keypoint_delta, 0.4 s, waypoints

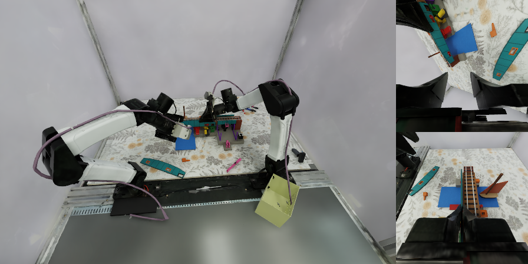R 15 587 724, -96 26 -8, -8 0 100, 5. L -127 523 575, 38 80 46, -31 58 -75, 62. Camera 707, 0 69 73, 100 0 0

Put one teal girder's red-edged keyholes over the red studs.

R502500500499500505500500496 L500500500498503497501498503
